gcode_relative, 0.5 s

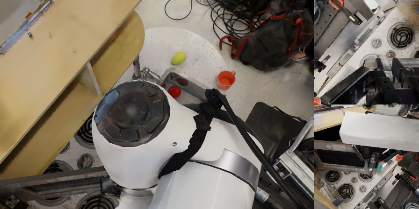R 442 136 360, -3 5 -100, 73 68 1, 23. Camera 363 206 970, 23 -34 -91, -82 -57 0

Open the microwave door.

G91 G1 X-8.7 Y12.1 Z0.3 A1.3 B1.3 C-3.1 S0.0
